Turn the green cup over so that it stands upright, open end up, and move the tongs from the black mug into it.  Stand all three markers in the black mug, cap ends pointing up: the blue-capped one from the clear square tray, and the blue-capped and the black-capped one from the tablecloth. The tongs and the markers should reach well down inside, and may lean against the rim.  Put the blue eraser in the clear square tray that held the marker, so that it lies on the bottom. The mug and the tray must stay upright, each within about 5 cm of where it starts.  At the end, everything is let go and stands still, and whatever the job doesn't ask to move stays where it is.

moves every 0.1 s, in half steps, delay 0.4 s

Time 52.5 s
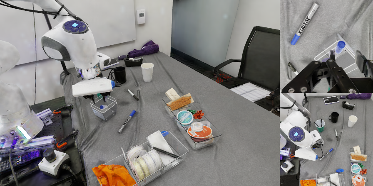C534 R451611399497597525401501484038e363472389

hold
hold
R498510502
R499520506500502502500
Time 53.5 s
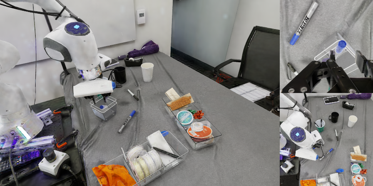C534 R451615400496597525401500486038e367472389

R499526506
R501514506
R502506504498500498462
R502502504498500496462
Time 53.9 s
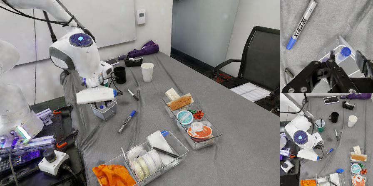C534 R451623402496597526401499487038e375473388

R504500503498500496465
R502500504498500496473
R501502504500500498482
R498502502500500500483
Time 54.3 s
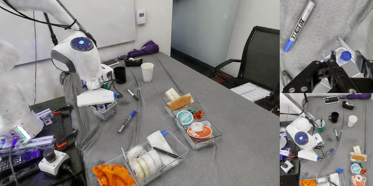C534 R450625402495597526401499487027e377473388

R496502501500500500483
R496502497
R496502497
R496502497
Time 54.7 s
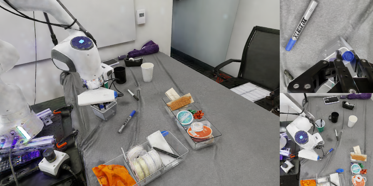C534 R451624403497597525401500487017e377473388

R496502497
R498488496
R498476498
R499438494494496499490
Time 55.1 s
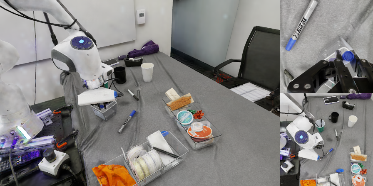C534 R451624403497597525401500487017e377473388

R503400490490492497490
R506360481481486494490
R509332473475484491490
R518332484471484492490
R524344499469484492490
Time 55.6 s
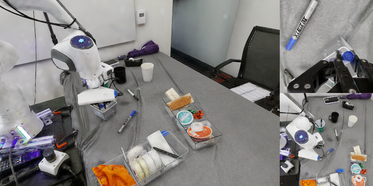C534 R451621403496597524401500485017e372473389

R534388526473488495490
R542428543477492497490
R547458554482496500490
R537478538484498504490
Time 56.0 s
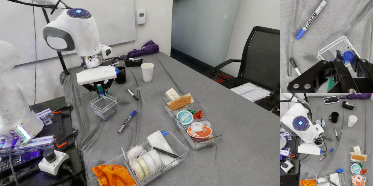C534 R455600403500599515403503475017e356473391

R540484545487500506490
R543486553487500506490
R549482566486498504490
R539484551488498504490
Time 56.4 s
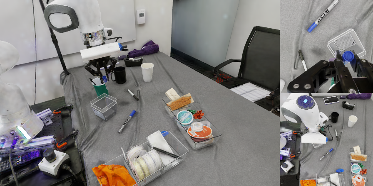C534 R460591412503600507405506470017e352473393

R538484558488498504490
R536484562488498504490
R540482573486498502490
R532484558488500504490
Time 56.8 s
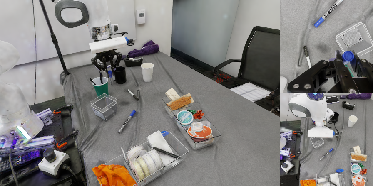C534 R465590422504600504406505467017e358473394

R530484563488500504490
R529486567488500502490
R530484579486498500490
R524486561488500502490
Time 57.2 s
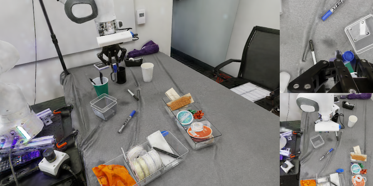C534 R469588432504600501406504465017e364473395

R521488566488500502490
R521488568488500502490
R522488580486498500490
R518490564488500500490
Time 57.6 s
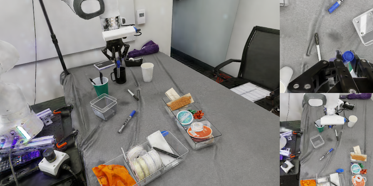C534 R472588443505600498407504463018e371473396

R517490568488500500490
R513492571488500500490
R513492581488500498490
R512490563490500499490
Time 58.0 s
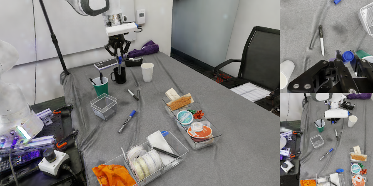C534 R473587454505600495408503460018e378474397

R508492565488500498490
R509492567488500498490
R506492578487500496490
R506492564490500497490
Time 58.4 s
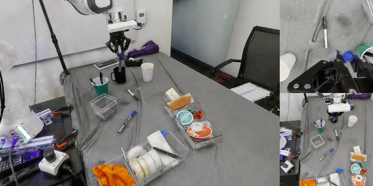C534 R472588467505600492409502458018e386476399

R507492558490502497490
R510492547490502497490e536522528
R512490543489502495490e532520528
R511490537489502495490
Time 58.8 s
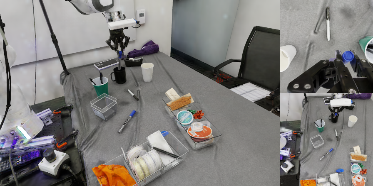C534 R470589477506599490410501456018e391478401

R512488529489504493490
R517488520491504493490
R521486509493504495490
R521486505493504495490
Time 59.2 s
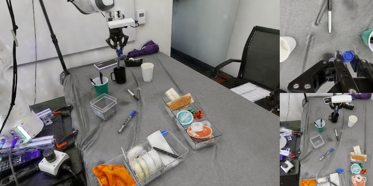C534 R467590485506599488411499454018e395481404

R521484505491504495490
R519484508491504493490
R517484510491504493490
R517486508491504493490
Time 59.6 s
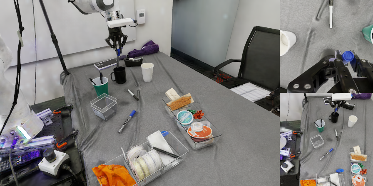C534 R466591489506599487411499454018e397482406

R520484501493506493490
R524484497493506493490
R525482493493506495490
R525482491493506495490
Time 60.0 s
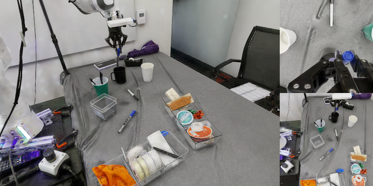C534 R466591491506599486412499453018e398483407

R523482491493504495490
R521482491493504493490
R517486494495504495490
R512490496
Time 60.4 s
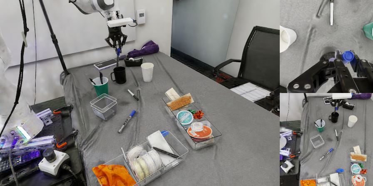C534 R466591492506599486411499453018e399483408

R504496499
hold
hold
hold
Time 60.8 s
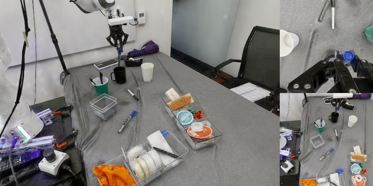C534 R469589491508598483411500455018e399484408

hold
hold
hold
R498510502
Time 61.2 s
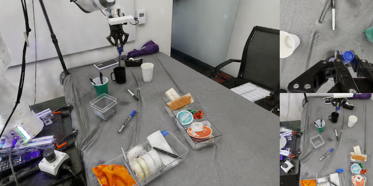C534 R469589491508598483410500455018e400484408

R497520504
R494548513
R491574521
R493570523
R491580525
R493584525
R497566521
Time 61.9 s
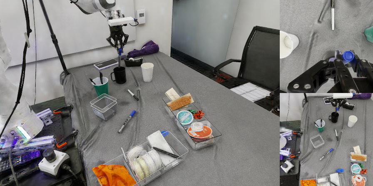C534 R468593491508598482410499455018e402485409

R498558516
R500548514
R502538514
R502534514
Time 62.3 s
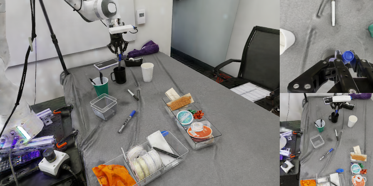C534 R466604495507598482411498455018e406489412

R501522510
R503514508
R505506507504500498517
R507502505504500498517
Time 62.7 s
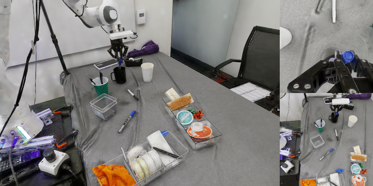C534 R465611496507598482411498455018e409492414

R507502505504500498517
R507502505504500498510
R504502503
hold
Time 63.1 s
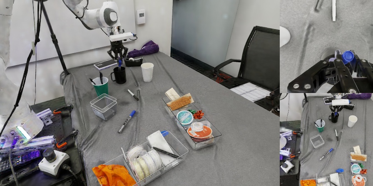C534 R465612497507598482410498456028e410493415

hold
hold
hold
R498500496
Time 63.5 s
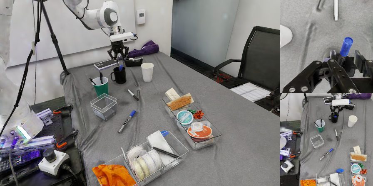C534 R466612498508598483410499456034e410493415

R498500496
R498500496
R498488498
R496476501
R498446496
R499420494502498502500
R510428466509498507500
R520448439514496512500
R527474416516496516500
R530502405518494516500
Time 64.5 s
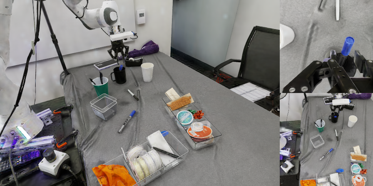C534 R467609498510598484410502456034e408491413

R526518408522494517500
R521526415522494517500
R518532421524494515500e495486458
R519536427524492515500e501492462
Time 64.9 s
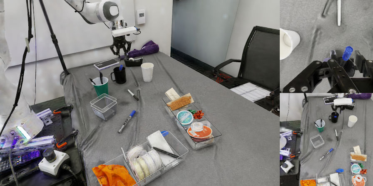C534 R473603489506599490410501456034e406488408

R519540429524492513500
R521544431524492513500
R524550434524494513500
R525556440524494513500
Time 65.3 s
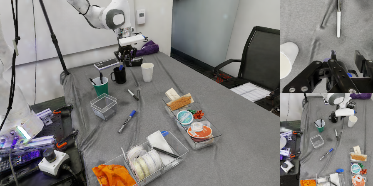C534 R479610477499600501411500455034e407486401

R525566446526494515505
R524570453528492515505
R523570461528492515500
R516550480524494511500
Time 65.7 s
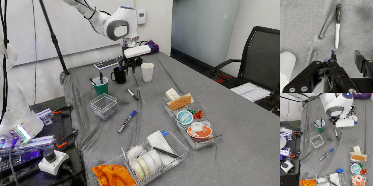C534 R483617465494599510411499454034e410487395

R515542490521496509500
R514532500521496509500
R514526502521494507500
R516522502519496508500
